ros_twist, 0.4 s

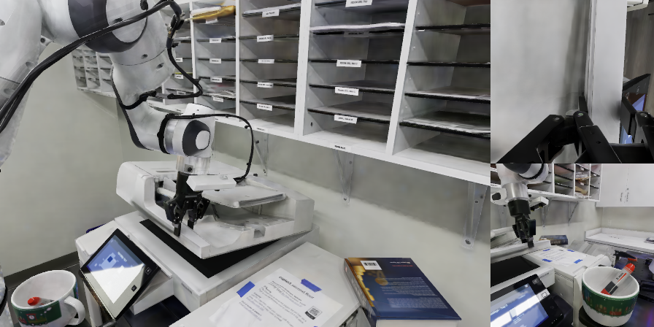R 486 201 130, -24 2 -97, -97 9 24, 37. Camera 7 -466 595, 70 64 -32, 67 -74 -1

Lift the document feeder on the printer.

twist: {linear: {x: 0.002, y: 0.000, z: 0.003}, angular: {x: 0.00, y: 0.00, z: 0.00}}
gripper: {position: 0.000}
